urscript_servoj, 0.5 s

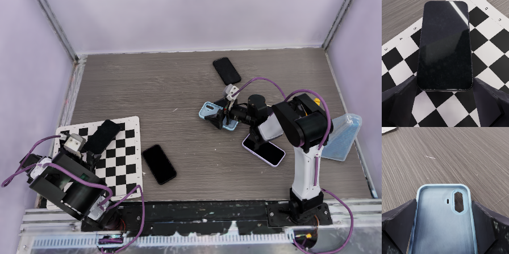R joints 21 116 40 66 -38 -6, 387 -45 57, 50 86 -13, 87 -50 -1, 75. L joints 58 75 29 -31 69 85, 229 398 66, 83 -43 -36, -50 -86 -14, 71. Camera -202 12 948, 50 3 -86, -2 -100 -4
servoj([0.3687, 2.0281, 0.7060, 1.1463, -0.6688, -0.1052]) # right
rq_move(42) # right
servoj([1.0183, 1.3124, 0.5032, -0.5482, 1.1997, 1.4912]) # left
rq_move(52) # left

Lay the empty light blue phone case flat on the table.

servoj([0.3696, 2.0295, 0.7094, 1.1380, -0.6749, -0.1035]) # right
rq_move(58) # right
servoj([1.0258, 1.3697, 0.4746, -0.6123, 1.2027, 1.4949]) # left
rq_move(83) # left
